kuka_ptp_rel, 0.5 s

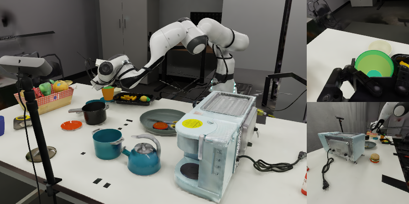R joints -18 68 -37 -64 -23 108 -51, 403 -610 90, -69 -50 -52, -48 86 -19, 80. Camera 1616 296 555, -84 -41 -36, -44 90 0

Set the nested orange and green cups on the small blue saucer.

PTP_REL {A1 0.42, A2 0.15, A3 -0.63, A4 -0.25, A5 0.52, A6 0.24, A7 -0.14}
GRIP(39.6)
